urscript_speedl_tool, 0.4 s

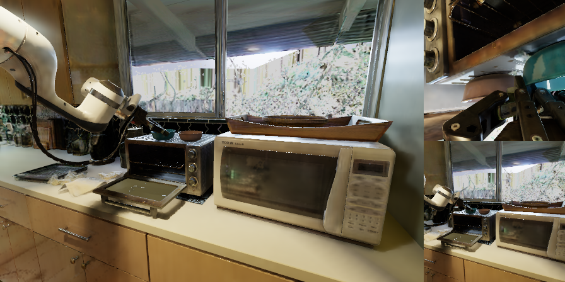R -210 117 840, 71 58 40, -40 -14 91, 6. Camera 411, 0 18 98, 100 0 0

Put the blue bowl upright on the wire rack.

speedl(in_tool([-0.012, -0.034, -0.058, -0.01, -0.02, 0.01]), a=5)
rq_move(254)
